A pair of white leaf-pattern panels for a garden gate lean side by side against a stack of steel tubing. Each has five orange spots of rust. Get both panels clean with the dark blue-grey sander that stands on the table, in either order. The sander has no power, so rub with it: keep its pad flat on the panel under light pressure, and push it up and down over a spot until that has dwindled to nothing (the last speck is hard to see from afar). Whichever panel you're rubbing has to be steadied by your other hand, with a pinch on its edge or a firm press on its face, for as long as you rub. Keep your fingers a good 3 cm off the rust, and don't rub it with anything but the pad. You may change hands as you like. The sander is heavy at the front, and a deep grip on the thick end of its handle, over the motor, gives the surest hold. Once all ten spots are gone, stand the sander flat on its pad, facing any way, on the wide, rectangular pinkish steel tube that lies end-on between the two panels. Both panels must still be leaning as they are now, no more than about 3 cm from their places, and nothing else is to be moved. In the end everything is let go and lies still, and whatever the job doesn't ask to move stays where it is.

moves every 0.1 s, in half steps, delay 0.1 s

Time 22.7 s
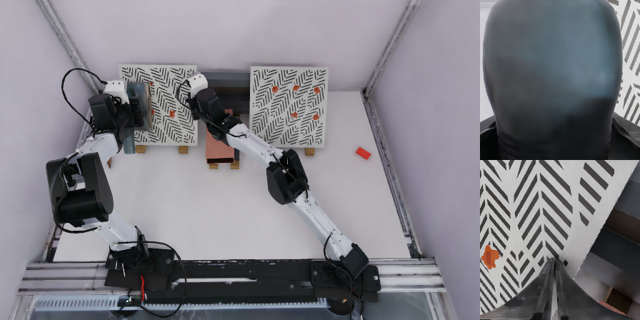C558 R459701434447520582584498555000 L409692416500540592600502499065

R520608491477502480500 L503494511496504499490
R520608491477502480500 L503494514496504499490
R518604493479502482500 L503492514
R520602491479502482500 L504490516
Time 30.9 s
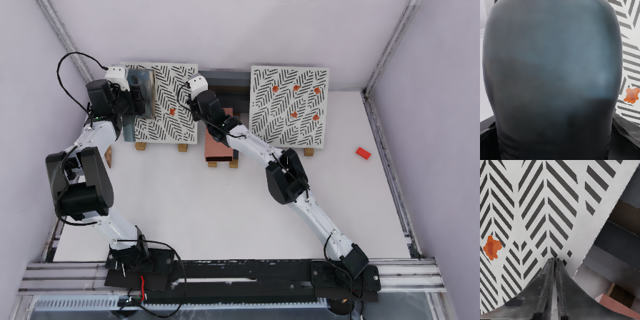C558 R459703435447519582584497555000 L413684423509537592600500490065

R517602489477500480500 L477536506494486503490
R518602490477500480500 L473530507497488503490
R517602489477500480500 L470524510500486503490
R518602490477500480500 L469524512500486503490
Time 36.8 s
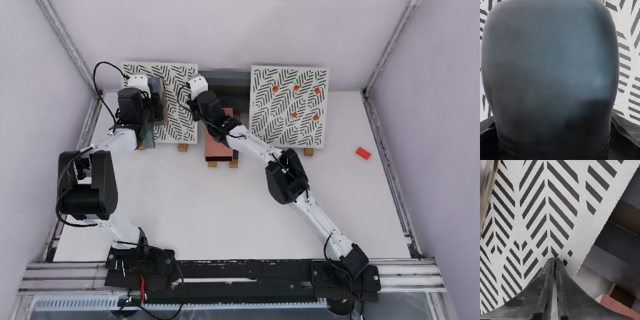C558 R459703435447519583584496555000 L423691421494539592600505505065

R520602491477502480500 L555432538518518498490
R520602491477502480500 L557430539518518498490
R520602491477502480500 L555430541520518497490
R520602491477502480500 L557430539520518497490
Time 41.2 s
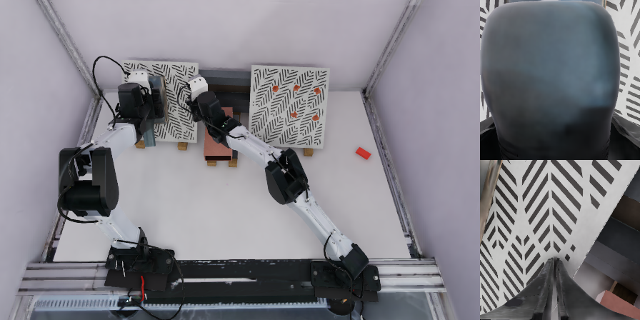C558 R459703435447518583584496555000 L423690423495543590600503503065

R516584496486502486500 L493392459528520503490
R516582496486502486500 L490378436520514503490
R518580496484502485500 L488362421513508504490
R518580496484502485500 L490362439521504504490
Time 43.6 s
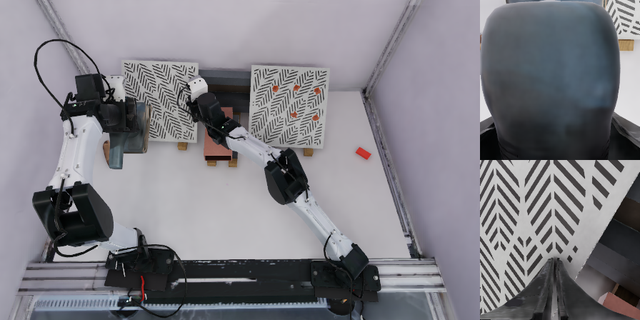C558 R458703435446516583583496555000 L414678390503577564600500495065

R504510501 L501442490516504501490
R504510501 L501444490516504501490
R504510501 L503454491513504501490
R504510501 L504470496508502500490
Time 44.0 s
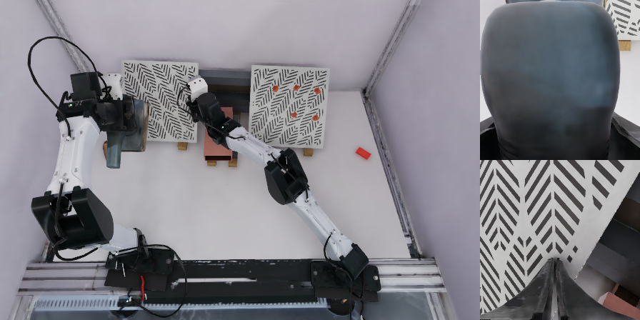C558 R458703435446516583583496555000 L414673389503574567600501494065

R504510501 L503494500
R504510501 L501514504
R504510501 L499520504
R504510501 L499518504
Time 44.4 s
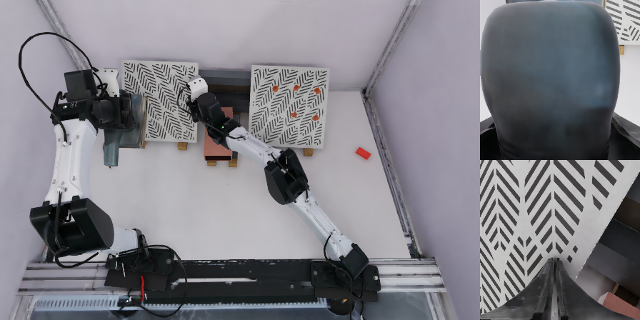C558 R458703435446516583583496555000 L415669388504571570600502493065

R504510501 L499518504
R504510501 L499518504
R504510501 L499518504
R504510501 L499516504
R504510501 L499514504
R504510501 L500510503
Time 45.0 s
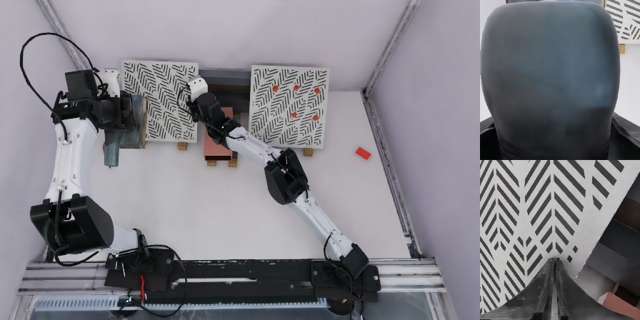C558 R458703435446516583583496555000 L414670388504572569600501493065

R504510501 L499506501
R504510501 L500504500
R504510501
R504510501
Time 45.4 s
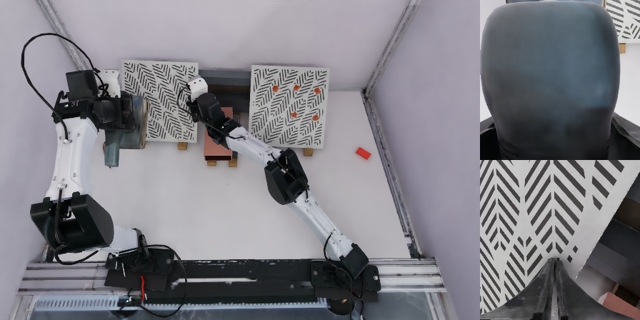C558 R458703435446516583583496555000 L414670389504573569600501493065

R504510501
R504510501
R504510501 L499496501
R504510501 L499496501
R504510501 L489496531518500501490
R504510501 L481494560535500501490
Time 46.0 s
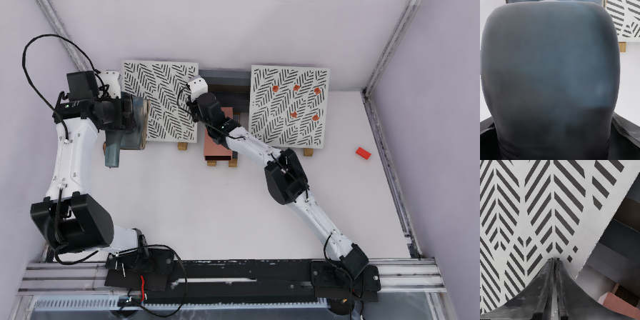C558 R458703435446516583583496555000 L414671389504573568600501493065

R504510501 L481492560534500500490
R504510501 L476476575544502501490
R504510501 L475460591555504501490
R504510501 L482458586552504501490
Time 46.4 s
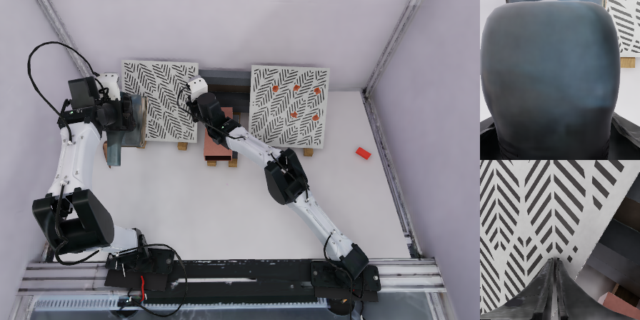C558 R458703435446516583583496555000 L411675394503566575600502495065

R504510501 L479460595555504501490
R504510501 L478458602559504500490
R504510501 L482456589554506500490
R504528499494500494500 L485462595554504502490
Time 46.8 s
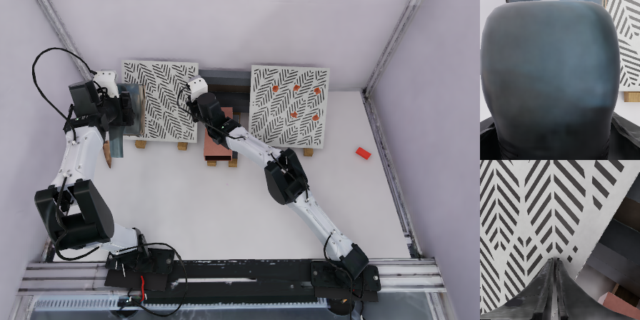C558 R458703435446516583583496555000 L409677403503554584600503495065

R506544497491500492500 L489464599554504502490
R506560494490500490500 L494466606558504504490
R507572493487500487500 L498466593552506504490
R511586491484500485500 L500460576545504505490
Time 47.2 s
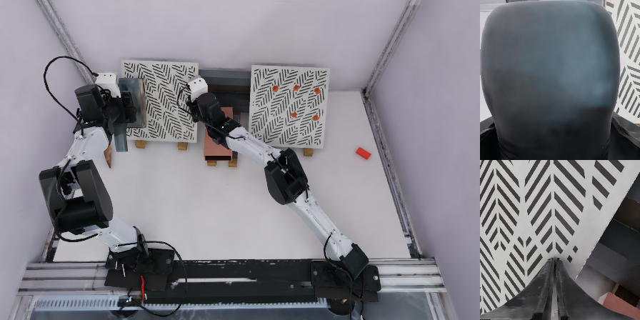C558 R458703435446516583583496555000 L406684413503544590600502496065

R511584491484500485500 L503444559540504505490
R511582491484500485500 L506432554538504507490
R511582491484500485500 L507426549537504505490
R513582493484500485500 L506430545534504505490
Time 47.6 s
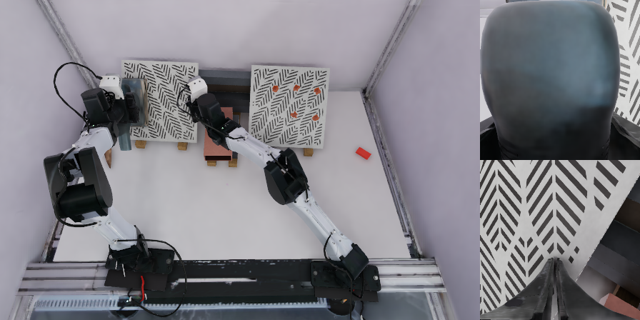C558 R458703435446515583583496555000 L405690420503540592600502496065

R513582493483500486500 L504436541530504504490
R513582493483500486500 L502440541528504505490
R513582493483500486500 L504462533517502503490
R513582493483500486500 L507478527510502501490
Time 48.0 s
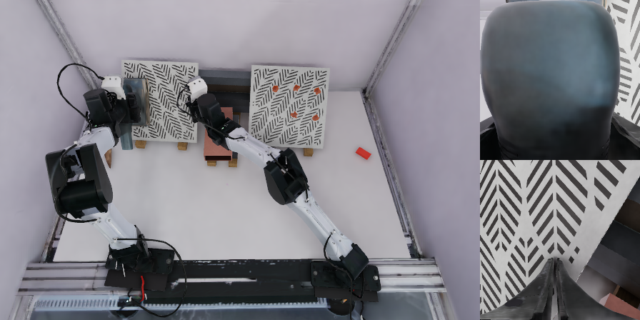C558 R458703435446515583583495555000 L406692421503539592600502496065

R513582493483500486500 L509484523507502501490
R513582493483500486500 L507484524507502501490
R513582493482500485500 L507482524507502501490
R511566494486500489500 L507482524507502501490
R508552494487500490500 L507482524507502501490
R507544496491500492500 L507482524507502501490
R507536499493500493500 L507482524507502501490
R504530499494500494500 L507482521507502501490
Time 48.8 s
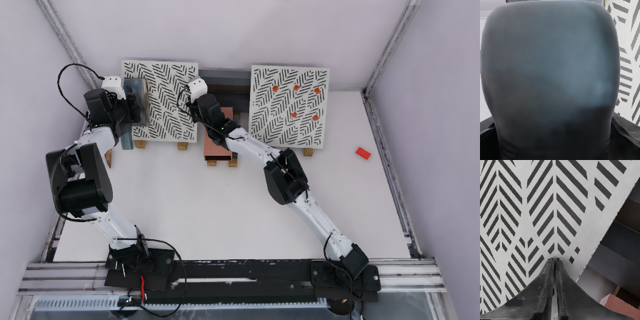C558 R458703435446514583583495555000 L406692421503539592600502496065

R504524499493500496500 L507484518507502501490
R504518499493500496500 L507486516507502501490
R503514500494500497500 L506486514507502501490
R501506501496500499500 L506486514507502501490
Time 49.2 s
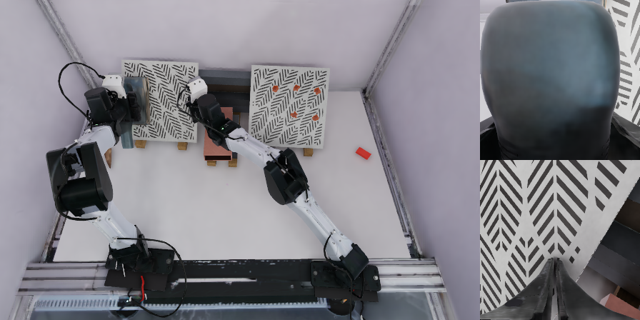C558 R458703435446514583583495555000 L406692422503539592600502496065

R501504501 L506488511506502500490
R501504501 L504488510506502500490
R503506500 L504488510506502500490
R503508500 L504488510506502500490
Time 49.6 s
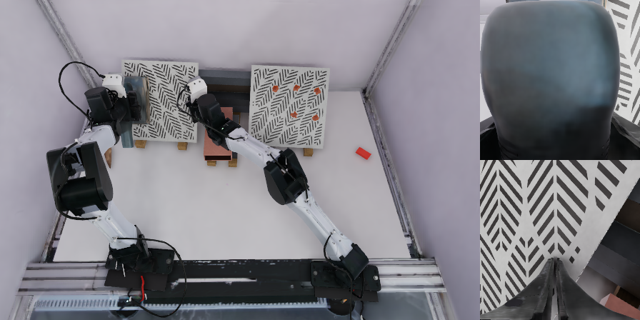C558 R457703435446514583583495555000 L406692423503539592600502496065

R503508500 L504488510506502500490
R503508500 L506490508506502500490
R503508500 L506490508506502500490
R503508500 L506490508506502500490
R503508500 L506490508506502500490
R503508500 L506490508506502500490
R503508500 L506490508506502500490
R503508500 L506490508506502500490
R503508500 L504490507506502500490
R503508500 L504490507506502500490
R503534497494500494500 L500482511511504500490
R504560496491500489500 L497472514516506501490
R507574493487500487500 L496462518520506503490
R508586491484500485500 L497452523523506503490
R508586491484500485500 L497452523521506504490
R508582491483500486500 L497452520520504503490
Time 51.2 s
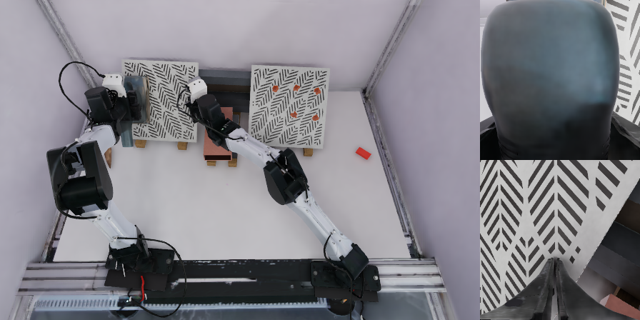C558 R457703435446513583583495555000 L406691424503538593600502496065

R508582491483500486500 L499452521520504503490
R510582490483500486500 L497452523520504503490
R510582490483500486500 L497452523518504504490
R510582490483500486500 L497450523518504504490
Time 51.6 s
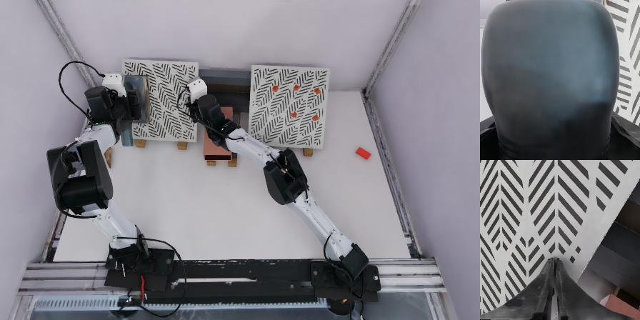C558 R457703436446513583583494555000 L406691424503537593600502495065

R510580490482500485500 L497450523518504504490
R510582490482500485500 L499450521518504504490
R510580490482500485500 L499450521517504503490
R510580490482500485500 L499450521517504503490
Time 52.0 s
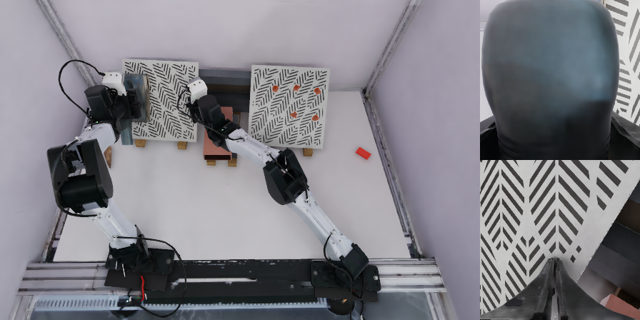C558 R457704436446512583583494555000 L406691425504537593600502495065

R510580490482500485500 L499450521517502503490
R510580490482500485500 L499450521517502503490
R510580490482500485500 L499450521518502504490
R510580490482500485500 L499450521518502504490
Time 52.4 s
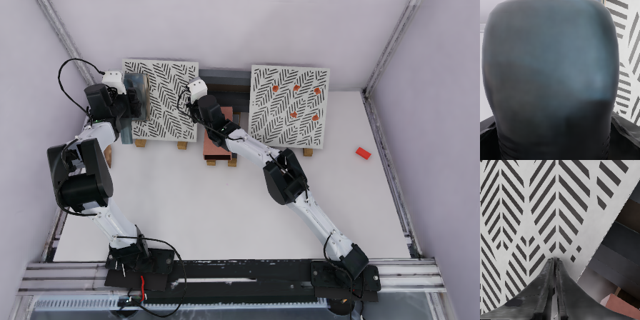C558 R457704436446512583583494555000 L406690426504537593600502495065

R510580490482500485500 L497450520518502504490
R510580490482500485500 L497450520518502504490
R510580490482500485500 L499470513509502503490
R510580490482500485500 L499490504499500501490
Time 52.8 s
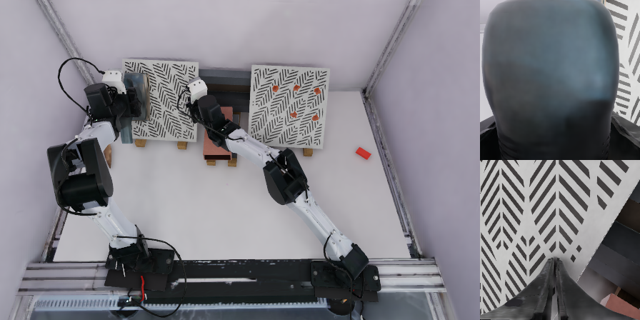C558 R457704436446512583583494555000 L406690426504537593600502494065

R510580490482500485500 L499490504
R510580490482500485500 L499490501
R510580490482500485500 L499490501
R510580490482500485500 L499492499
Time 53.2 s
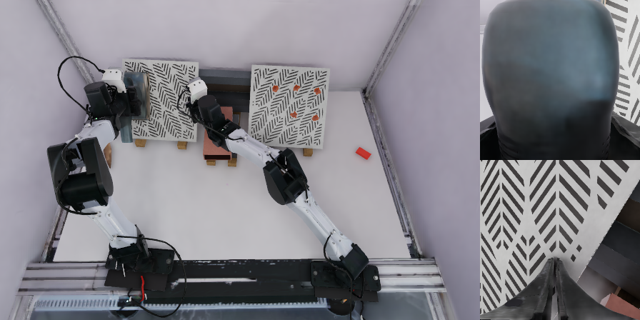C558 R457704436446512583583494555000 L406690427505538593600502494065

R510580490482500485500 L499492499
R507564493484500487500 L499492499
R506552494487500490500 L499492499
R503542494489500492500 L499492499
R503534494490500493500 L499492499
R501528496491500494500 L499494499
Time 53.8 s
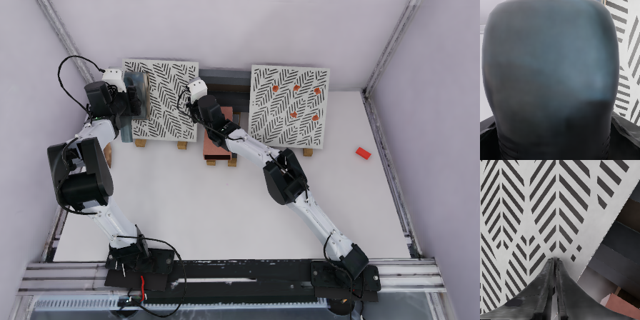C558 R457704436446512583583494555000 L406690427504538592600502494065

R501524496493500496500 L499494499
R500518497494500497500 L499494499
R499512499 L499494499
R499506499496500499500 L499494499
R499506499 L499494499
R499508499 L499494499
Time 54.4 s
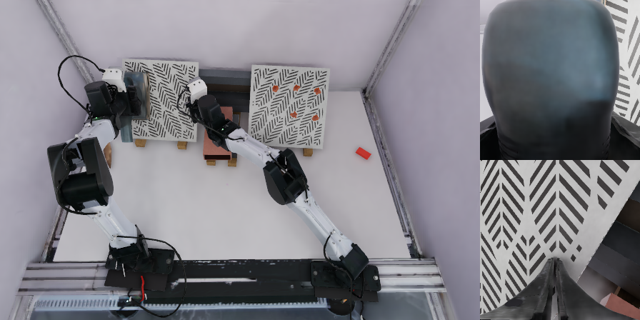C558 R457704436446513583583494555000 L406690427504538592600502495065

R499508499 L499494499
R499508499 L499494499
R499508499 L499494499
R499508499 L499494499
R499508499 L499494499
R499508499 L499494499
R499508499 L499496499
R499508499 L499496499
R499508499 L499496499
R499508499 L499496499
R499508499 L499496499
R499508499 L499496499
R497526494494498494500 L496466496510502501490
R497546492491498492500 L493436493517502503490
R497560489490496490500 L491414492521502504490
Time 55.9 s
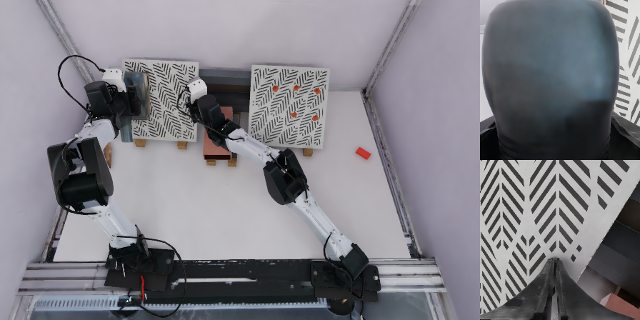C558 R457704436446513583583494555000 L406690427504538592600502494065

R497568486489496489500 L497402466517504506490
R498576484487496487500 L497392446514502506490
R498582484483496486500 L495386428513500507490
R501582484482496485500 L494402441514500506490
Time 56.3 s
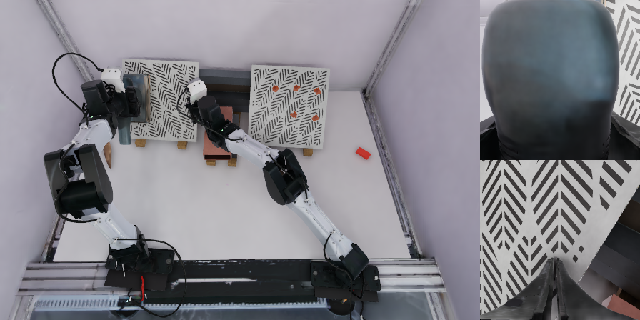C558 R457704436445511583583494555000 L407685421506542591600501492065

R501550490487498490500 L502432441501500504490
R500520497496498496500 L512468439486500503490
R499498501500500500500 L518496433470500502490
L522496423463498500490
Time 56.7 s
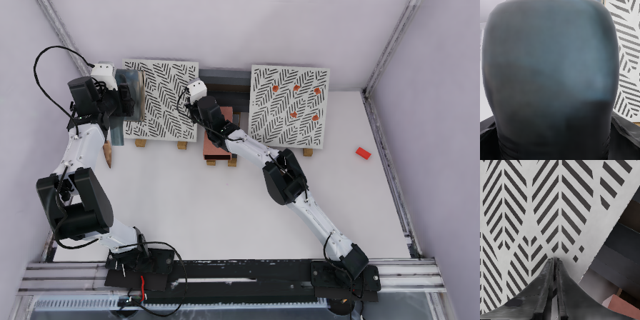C558 R457704436445511583583494555000 L408675411506543590600503492065

L519480426466498503490
L521462433475498506490
L511456458487498507490
L507464465490496507490
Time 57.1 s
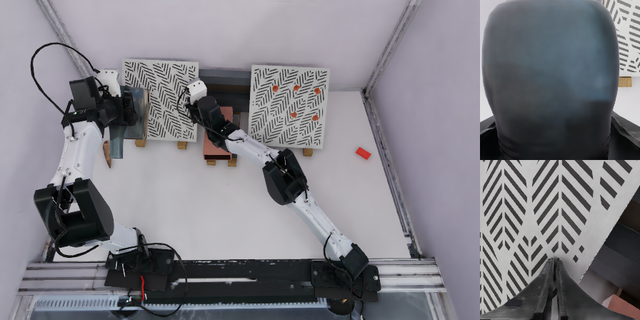C558 R457704436445511583583494555000 L412676400507561579600500491065

L504478470489496506490
L503490469486496503490
L504494470486496503490
L503492475489496503490
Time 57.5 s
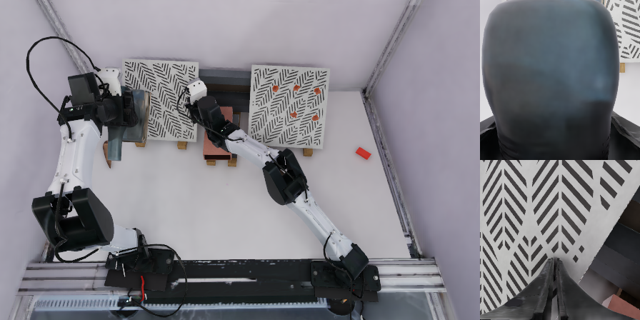C558 R457704436445511583583494555000 L414673395507566575600500491065

L501488479490496504490
L501484482493496504490
L501484482493496504490
L501488482493496504490
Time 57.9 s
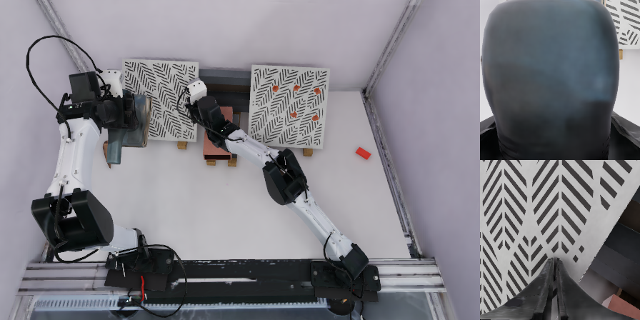C558 R457704436445511583583494555000 L415672392507570571600500491065

L498492484494496503490
L496494490
L494496494
L494496497
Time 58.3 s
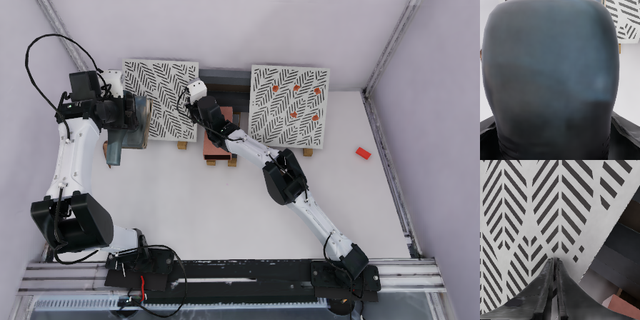C558 R457704436445511583583494555000 L416672390506572569600500491065

L494494500
L494494500
L494494500
L497496500
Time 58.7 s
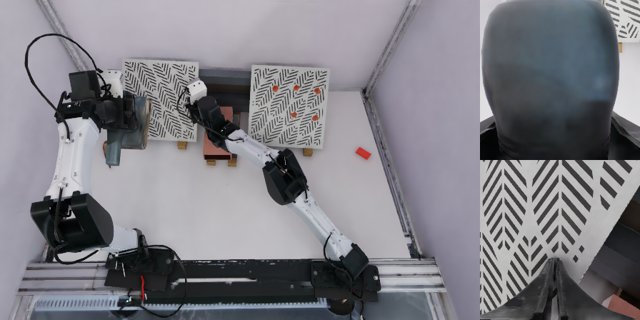C558 R457704436445511583583494555000 L416671390506572569600501491065

hold
hold
hold
hold
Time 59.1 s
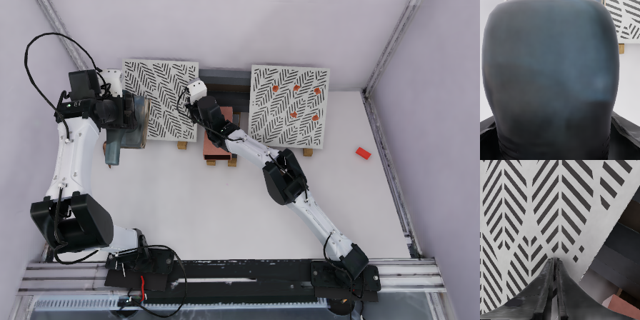C558 R457704436445511583583494555000 L415671390504572569600502492065

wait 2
R503474491494502497514 L518504482496498499490
R506448483491504497508 L535508462492494500490
R508418474489504494507 L552512442489492500490
R514414480490506496500 L543518445487494499490
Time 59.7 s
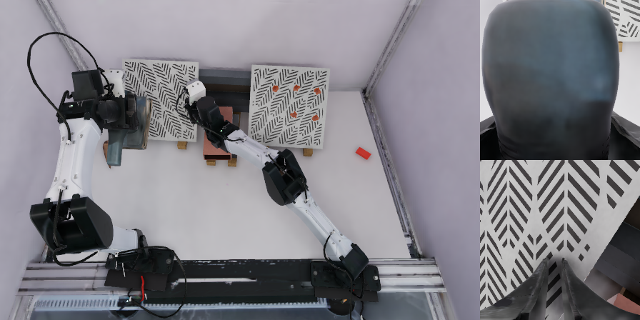C558 R456704434445513582582493556008 L418669388503572569600503492065

R521388470492508500507 L541534439484490499490
R525360460494510503508 L535556436476486502490
R520358466500508508506 L518568450475486503490
R507352476507506516500 L507568465475488503490
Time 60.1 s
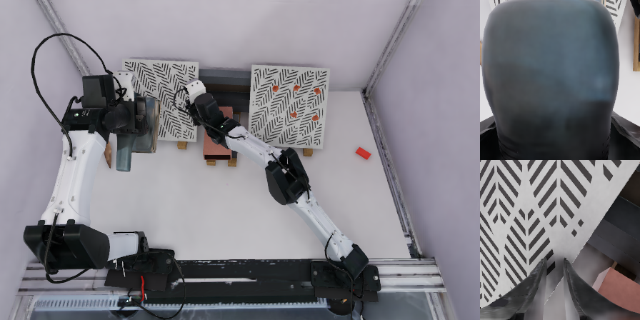C558 R462708431450530581583490554013 L427665381504571570600503492065

R489340486517502525500 L491560480479488502490
R477322492524500532500 L483552492484488504490
R476320493524500532500 L483548494486490506490
R476320493524500532500 L486548494486492503490
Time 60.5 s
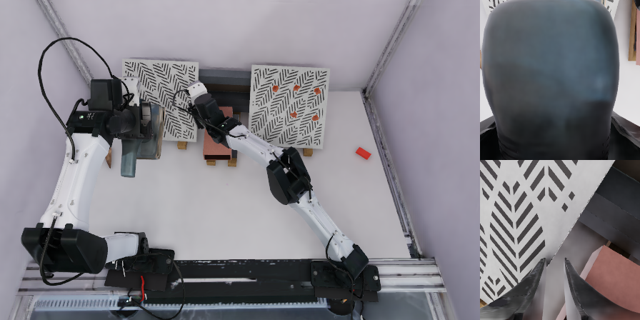C558 R465711429454537581584489553013 L429667378503574567600501494065

R476322493526498531500 L489544494487494504490
R477324497526498531500 L491532497490496501490
R477338497526496528500 L494516503
R490346485519498521500 L515512487496498501490
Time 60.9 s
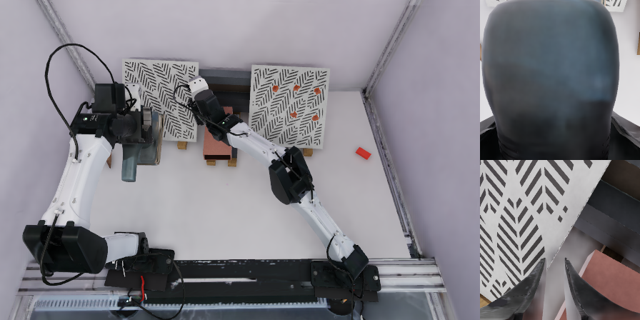C558 R465702429454532583586492551013 L428672376501577563600503496065

R493396482511498514500 L517510486
R518444465500500503508 L535516470492496503490
R541490453490504496508 L552516456492496503490
R559524443483506489506 L565516440490494504490
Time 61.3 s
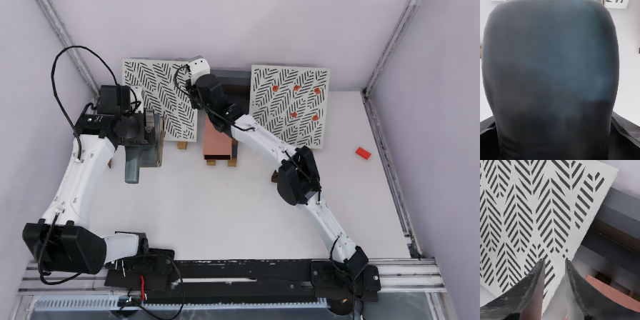C558 R465679427451520585586496551018 L431674375498578562600504498065

R546532459484504490500 L546512445492494503490
R548532460487504493507 L536514438489490506490
R552542459486504492507 L529516436489486509490
R569560447482506487505 L534520432489484514490
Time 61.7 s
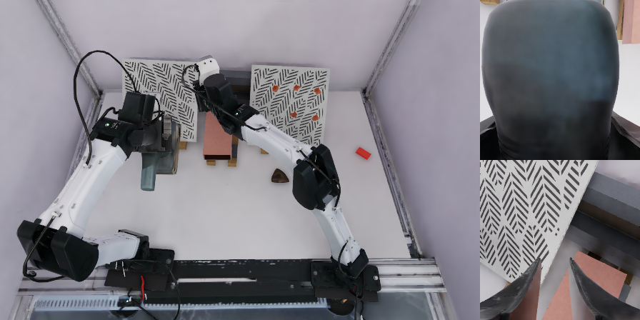C558 R473675419453524585587497549025 L442676370500580560600503496065

R554550463487504490500 L525520438489488511490
R559542466489506492507 L524522436487486513490
R563540464489506492507 L518522436487482516490
R576554454483506489506 L518524431487480521490
